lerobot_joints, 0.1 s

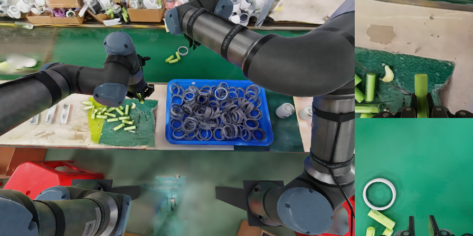R joints -59 -133 -67 -70 90 69, 715 -73 92, -1 0 -100, -62 -79 0, 20. L joints -97 -94 -125 -52 90 -14, 413 160 95, 0 0 -100, 11 -99 0, 14. Camera 69 3 747, 36 0 -93, 1 -100 0
{"right_j1.pos": -59.0, "right_j2.pos": -132.6, "right_j3.pos": -67.4, "right_j4.pos": -70.3, "right_j5.pos": 90.1, "right_j6.pos": 69.0, "right_grip.pos": 23, "left_j1.pos": -97.4, "left_j2.pos": -93.6, "left_j3.pos": -124.6, "left_j4.pos": -51.9, "left_j5.pos": 89.9, "left_j6.pos": -14.4, "left_grip.pos": 16}

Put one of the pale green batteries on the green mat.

{"right_j1.pos": -59.1, "right_j2.pos": -140.0, "right_j3.pos": -56.0, "right_j4.pos": -74.4, "right_j5.pos": 90.1, "right_j6.pos": 60.9, "right_grip.pos": 23, "left_j1.pos": -94.5, "left_j2.pos": -90.6, "left_j3.pos": -134.2, "left_j4.pos": -45.0, "left_j5.pos": 90.3, "left_j6.pos": -14.0, "left_grip.pos": 0}
